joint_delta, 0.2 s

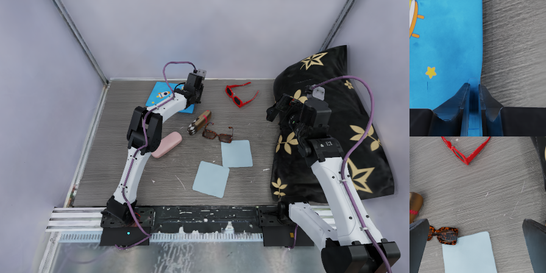R joints 4 53 51 -23 3 24, 315 -277 260, 91 1 -41, -15 -92 -35, 89. L joints -27 144 118 -15 -15 -1, 589 51 45, 77 -11 -63, -25 -96 -14, 9. Camera -115 -8 856, 50 1 -87, -1 -100 -2

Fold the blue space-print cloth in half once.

L513465516474515514491
